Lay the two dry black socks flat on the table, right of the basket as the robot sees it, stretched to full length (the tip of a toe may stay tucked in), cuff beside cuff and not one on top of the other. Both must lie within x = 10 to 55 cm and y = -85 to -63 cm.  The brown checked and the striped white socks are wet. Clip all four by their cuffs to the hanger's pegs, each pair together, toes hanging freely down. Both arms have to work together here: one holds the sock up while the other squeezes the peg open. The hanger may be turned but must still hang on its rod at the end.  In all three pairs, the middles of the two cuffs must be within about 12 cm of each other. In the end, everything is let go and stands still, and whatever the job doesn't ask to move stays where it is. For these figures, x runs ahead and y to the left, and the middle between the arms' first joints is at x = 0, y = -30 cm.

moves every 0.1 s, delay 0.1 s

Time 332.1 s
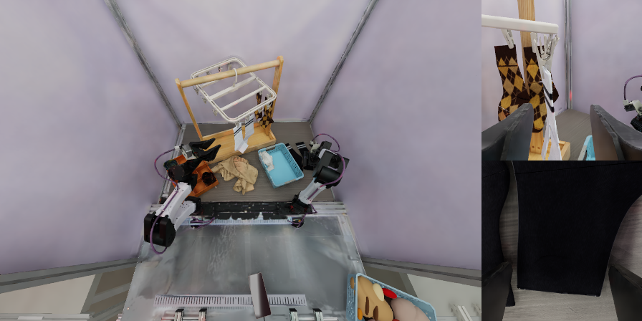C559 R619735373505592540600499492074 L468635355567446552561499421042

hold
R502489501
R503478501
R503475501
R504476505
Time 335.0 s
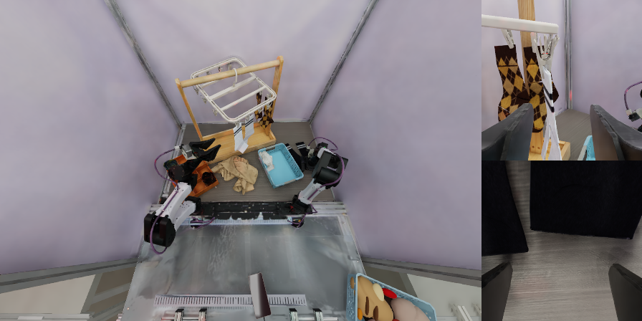C559 R614735360503599517600499491074 L468635355567446552561499421042

hold
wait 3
R498499504
R497499507
R496499510
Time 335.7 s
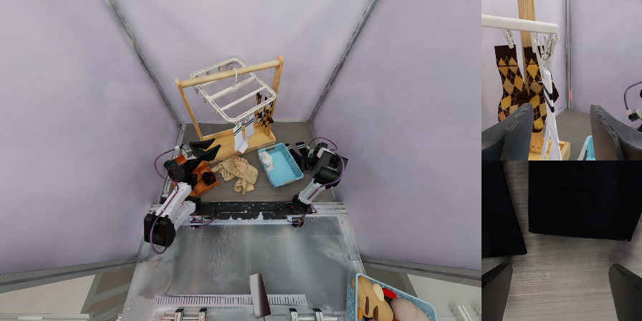C559 R613736360503599516600499491074 L468635355567446552561499421042

R498497513
R498496516
R498496517
R499496513
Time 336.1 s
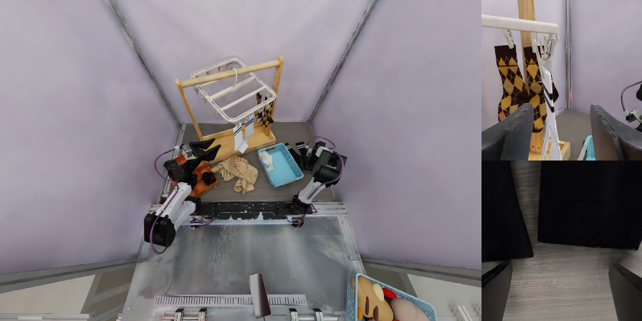C559 R612736362503599515600498491074 L468635355567446552561499421042

R499496513
R499496513
R499496513
R499496514
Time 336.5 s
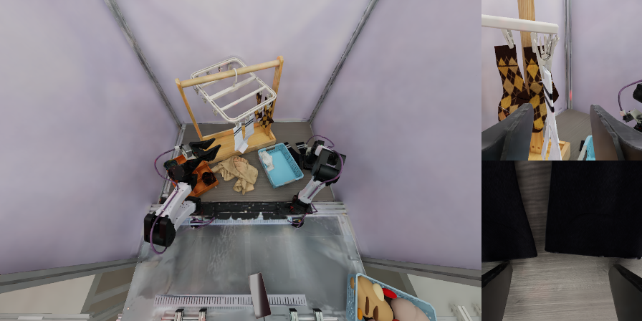C559 R611736364503599515600498491074 L468635355567446552561499421042

R499496514
R500496514
R500496511
R501496509
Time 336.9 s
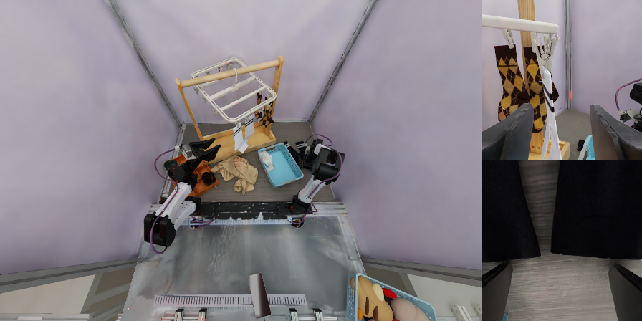C559 R611736366503599515600498491074 L468635355567446552561499421042

R501496507
R501496507
R501497507
R502497507
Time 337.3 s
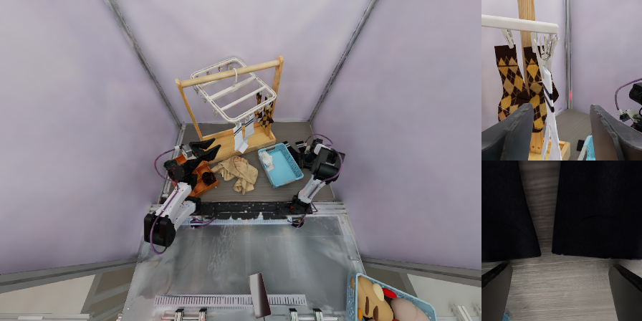C559 R611736367504599515600498491074 L468635355567446552561499421042

R501497505
R501498503
hold
hold
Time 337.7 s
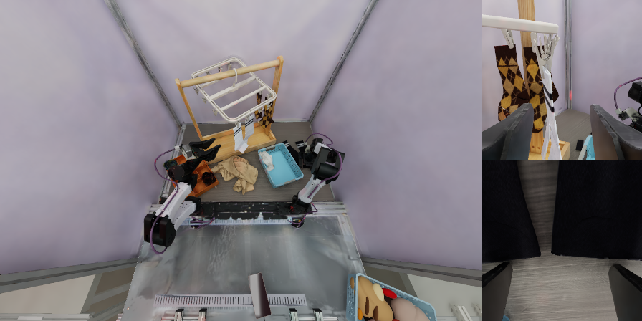C559 R611735368504599516600498490074 L468635355567446552561499421042

hold
R501489498
R501479496
R500469511500500501494
R499461525500500501494
R494468537500501502489
R486485536498502503489
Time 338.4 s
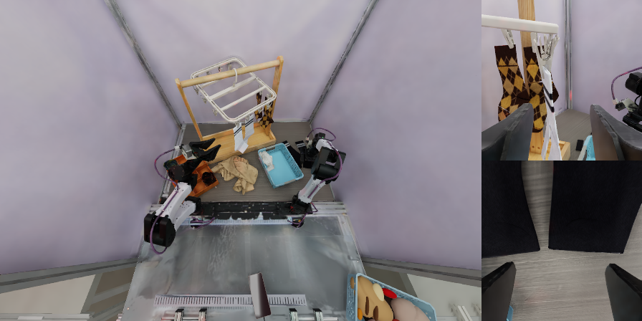C559 R613726376506598521599496490068 L468635355567446552561499421042

R479502527494503505489
R483507510492504505489
R486502516495504504489
R487499522497505504489
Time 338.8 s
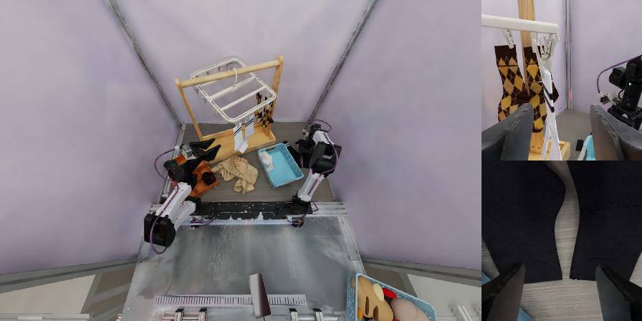C559 R609724388504598521599499490052 L468635355567446552561499421042

R485499532498505504489
R486501523497503504489
R485503521496503504489
R486502521496504504489
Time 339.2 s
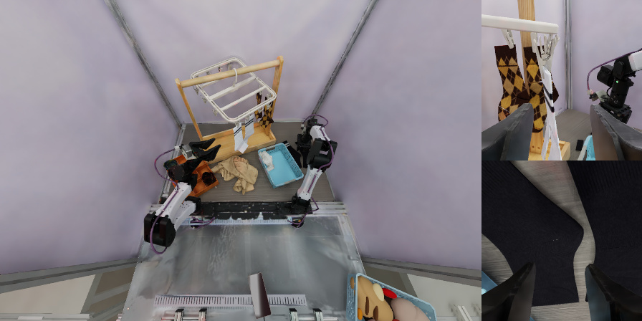C559 R605724400502598522599501487035 L468635355567446552561499421042

R485500531497505503489
R486502521496504503489
R482503518495503503489
R480503517495503504489
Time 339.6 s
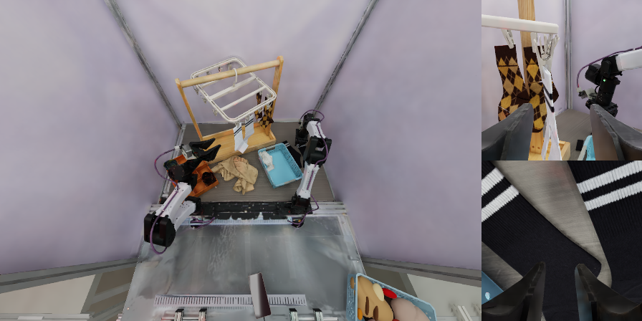C559 R602724412501597523599503484019 L468635355567446552561499421042

R482502517496503503490
R474505512496503503492
R468508502494502502493
R463508499494502502495
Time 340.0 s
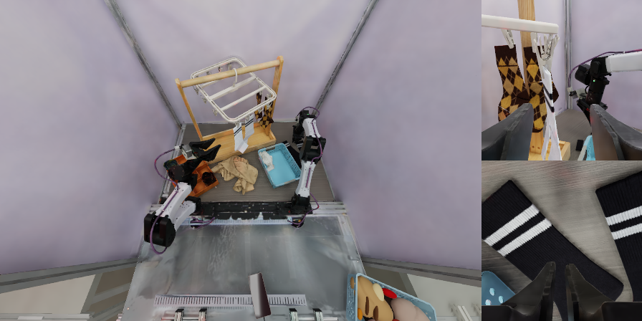C559 R596724420500597524598505482006 L468635355567446552561499421042

R460509500495502501500
R461509499496502500500
R464509499496502500500
R467509500497503499500
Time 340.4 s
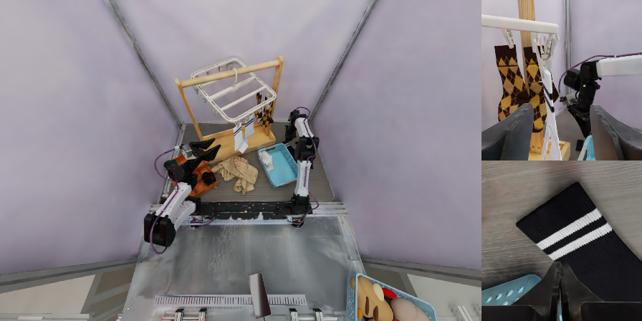C559 R581726422497597522598507483000 L468635355567446552561499421042

R472509501497503499500
R480508499497503498500
R489511498498503498500
R497514495497503498500
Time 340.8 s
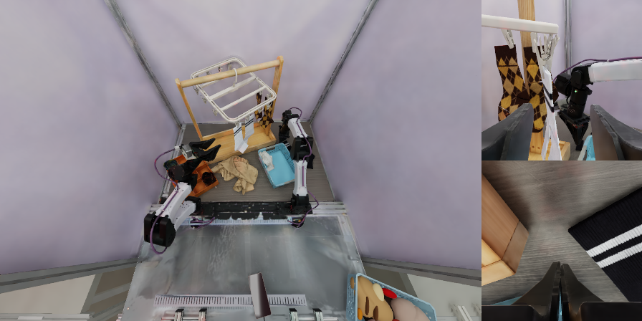C559 R571728423496597522598508483000 L468635355567446552561499421042

R502513495497502497500
R504516495498502497500
R504518495498501497500
R503519495498501498500
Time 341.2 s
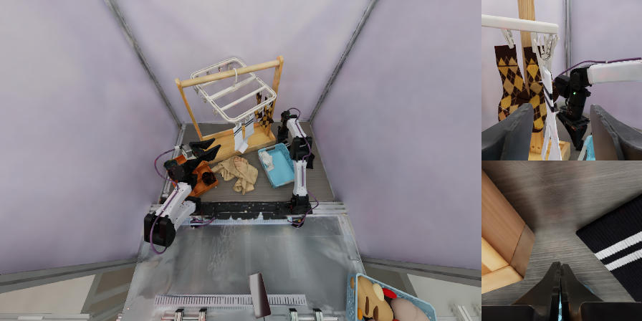C559 R571731423497598521598507481000 L468635355567446552561499421042

R503515497
R503514499
R503515497
R503512497
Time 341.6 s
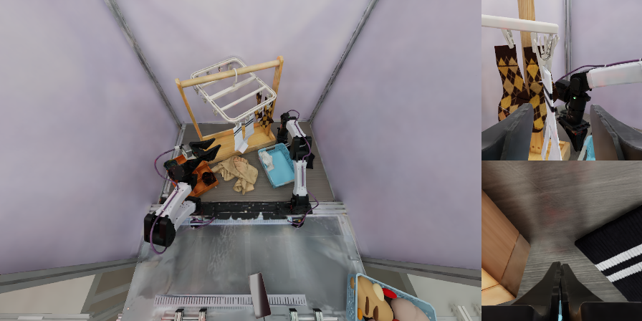C559 R571733423497598521598507481000 L468635355567446552561499421042

R503510496
R503506497
R503507496
R503506495498501498500
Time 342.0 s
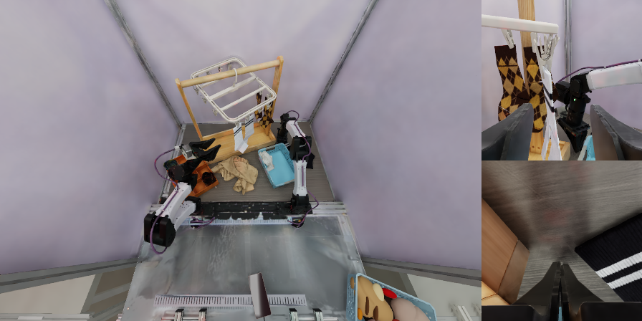C559 R571734423497598522598508481000 L468635355567446552561499421042

R503507495498501498500
R503505495498500498500
R503503497
R502501499
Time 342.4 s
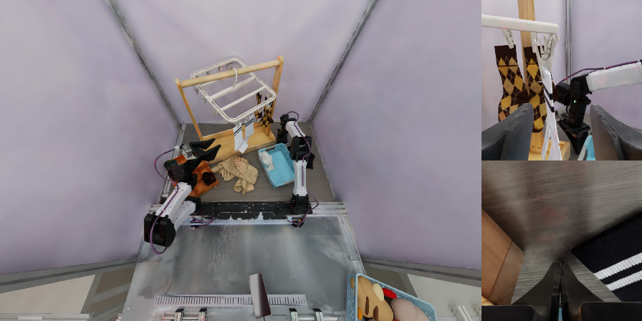C559 R571736422498598520598506481000 L468635355567446552561499421042

R502501499
R506501500
R509501500
R513500501
R516500502
R519500503
R521500503
R523500503
R522500502
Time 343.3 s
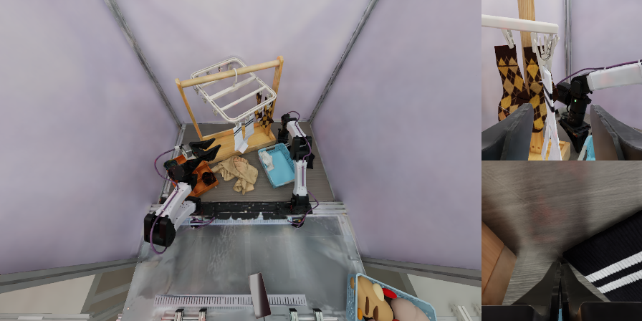C559 R574736423498598521598506481000 L468635355567446552561499421042

R520500502
R519500502
R515500501
R515500500
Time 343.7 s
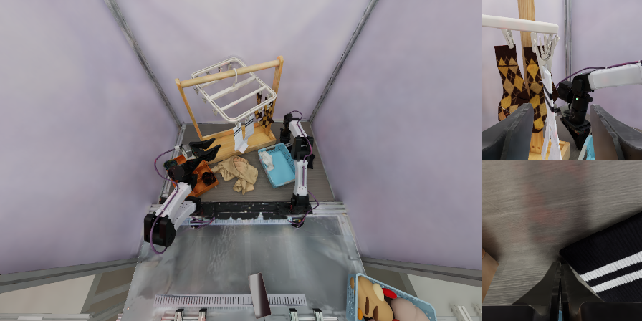C559 R578736424498598521598506481000 L468635355567446552561499421042

R515500500
R515500499
R517500500
R517500500
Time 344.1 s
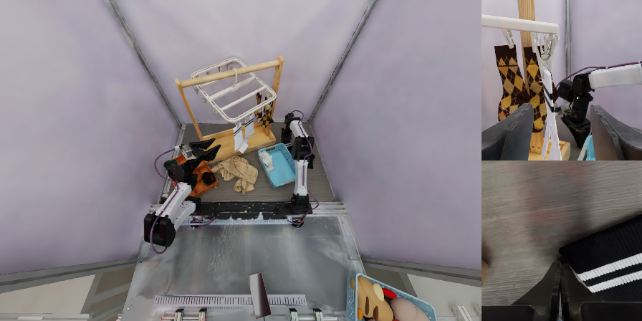C559 R580736425498598521598506481000 L468635355567446552561499421042

R516500500
R513500499
R510500498
R508500498
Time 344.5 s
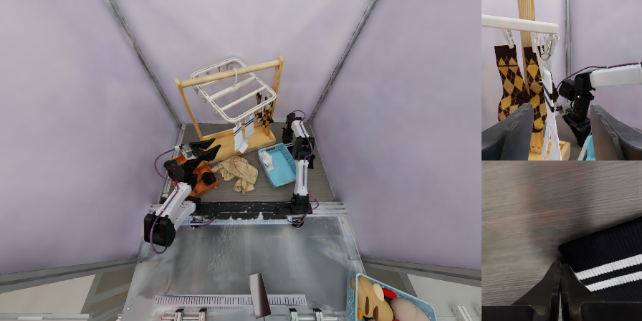C559 R582736425498598521598506481000 L468635355567446552561499421042

R508500498
R507500498
R504500498
hold
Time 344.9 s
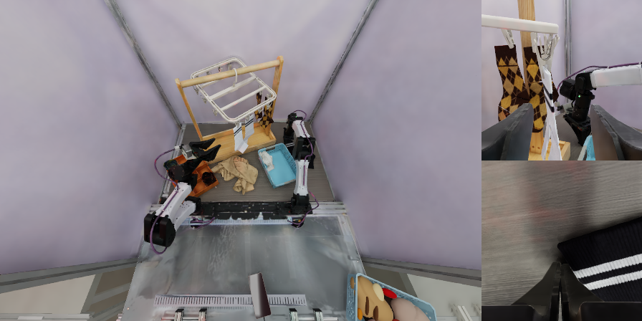C559 R585736425498598520598505481000 L468635355567446552561499421042

hold
R498500500
R498500500
R498500500
R498500500
hold
R498491500
R497481500
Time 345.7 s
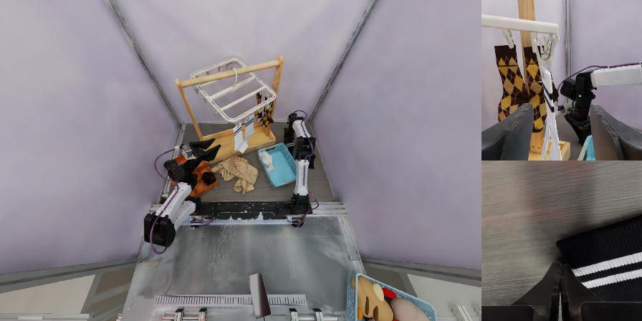C559 R585736424498598520598505481000 L468635355567446552561499421042

R505464494506497499514
R514450487512494498514
R522438477518492497526
R528417485528492496516
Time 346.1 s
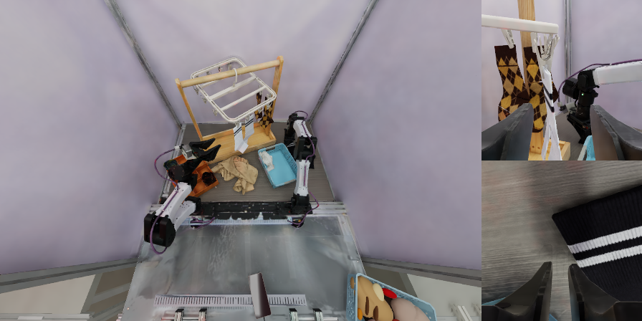C559 R586731416498599516599504485018 L468635355567446552561499421042

R524427503528494497525
R522431503529495496515
R520442495527494497510
R521445478525494497515
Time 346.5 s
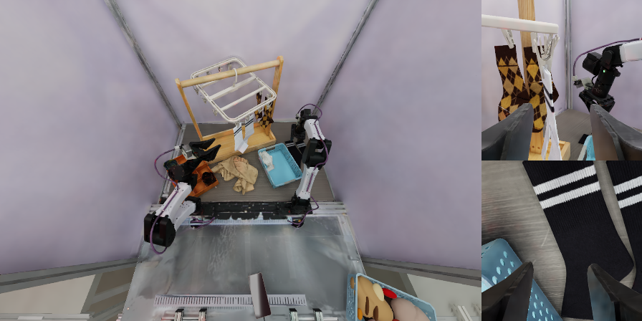C559 R595712413501593537599503489042 L468635355567446552561499421042

R525430476529494496514
R530417481534494495524
R528417481534493494515
R524423480532492495524
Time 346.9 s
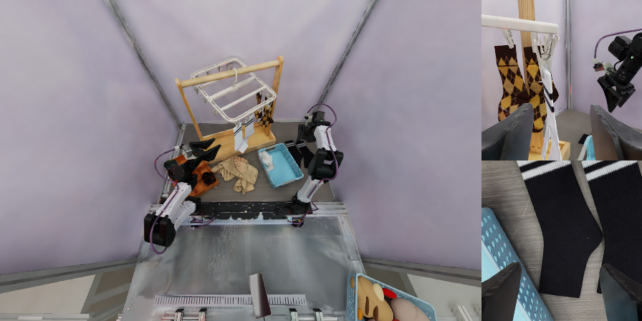C559 R604692401503581558600502492070 L468635355567446552561499421042

R523430478529492495515
R513452487522493496510
R504470497515493497500
R496486506510494498500
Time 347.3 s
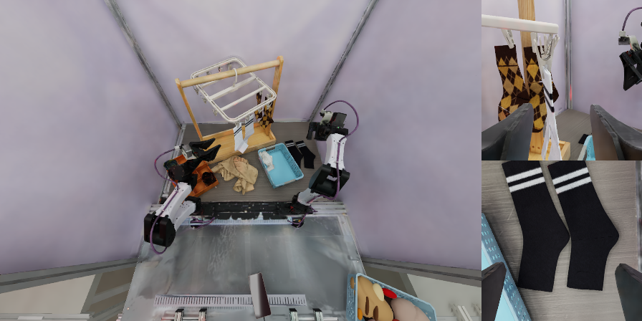C559 R612677394505569572600500494084 L468635355567446552561499421042

R493494508506494500500
R495495508506496500500
R496495507506497499500
R497495507505498499500
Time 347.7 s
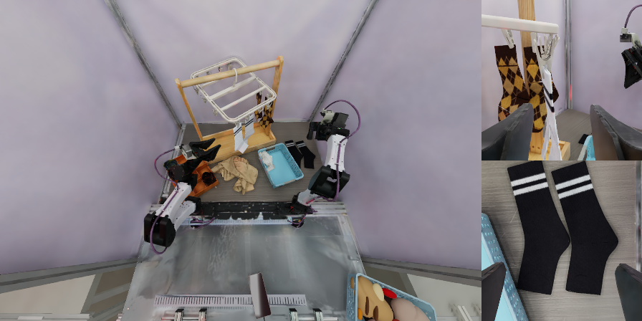C559 R611676394502567574600500497084 L468635355567446552561499421042

R498494505504498499500
R498491504504499499500
R498492502503499499500
R499494500
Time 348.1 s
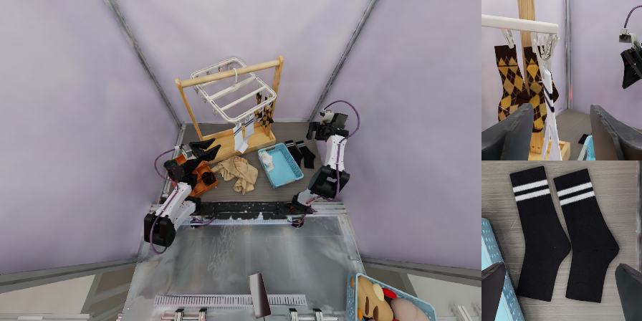C559 R611676396501565576600500499084 L468635355567446552561499421042

R499496499
R500498499
hold
hold
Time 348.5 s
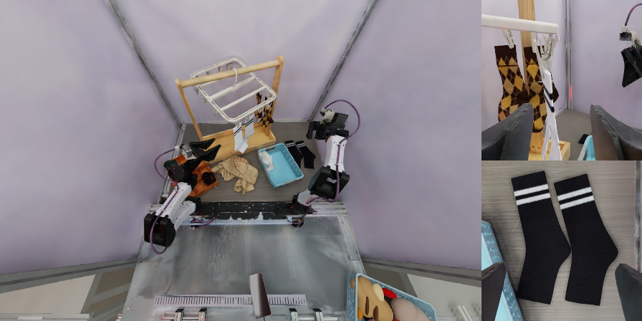C559 R611675396501563577600499499084 L468635355567446552561499421042

hold
hold
hold
hold
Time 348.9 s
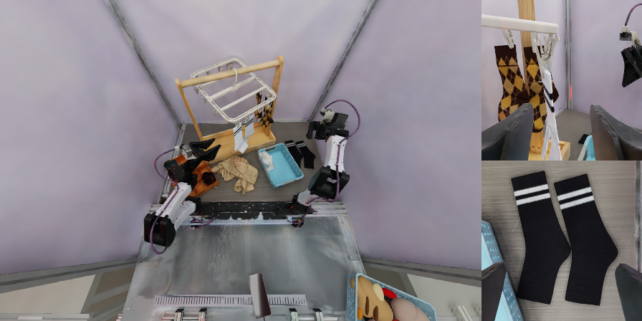C559 R611675396501563577600499499084 L468635355567446552561499421042

hold
hold
hold
hold
